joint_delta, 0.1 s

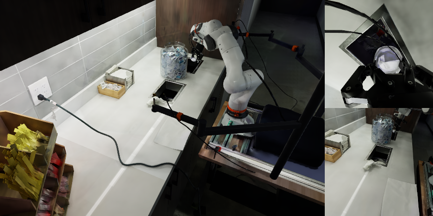R joints -34 50 -28 -73 44 115 -131, 507 -559 39, 26 15 -95, -83 55 -14, 66. Camera -102 1189 928, 37 -70 -62, -88 -48 2

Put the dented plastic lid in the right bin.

R487552518547513512493460
